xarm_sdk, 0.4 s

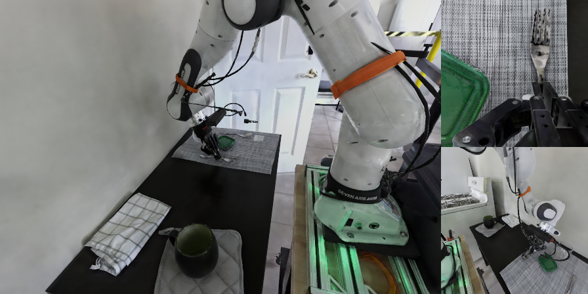R 445 -217 24, -43 2 -90, 2 100 2, 6. Camera 176 502 556, 28 -80 -54, -95 -30 -4
arm.set_servo_cartesian([444.7, -216.9, 24.0, 178.8, -25.5, 179.5])
arm.set_gripper_position(59)

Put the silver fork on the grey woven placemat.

arm.set_servo_cartesian([450.6, -221.2, 20.7, 179.8, -24.3, 179.1])
arm.set_gripper_position(264)
